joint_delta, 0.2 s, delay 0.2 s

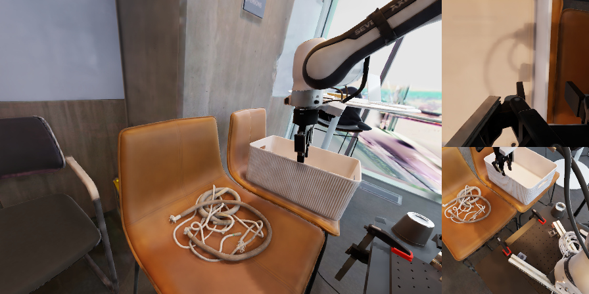R joints -6 32 -4 -100 -4 119 -17, 596 -111 160, -23 -5 -97, -17 99 -1, 50. Camera 426 483 407, 62 -67 -41, -69 -71 12

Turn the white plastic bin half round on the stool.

R496540506508517545509499
